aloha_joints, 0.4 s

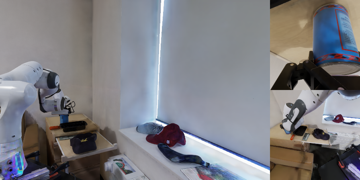R joints 31 68 4 -68 -12 177 5, 732 507 88, 52 37 -77, -58 82 0, 75. Camera -382 -812 535, 88 46 -12, 46 -89 2
[0.535, 1.192, 0.076, -1.195, -0.207, 3.087, 0.093, 0.85]

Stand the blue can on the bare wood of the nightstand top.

[0.540, 1.160, 0.062, -1.249, -0.204, 3.115, 0.107, 0.99]
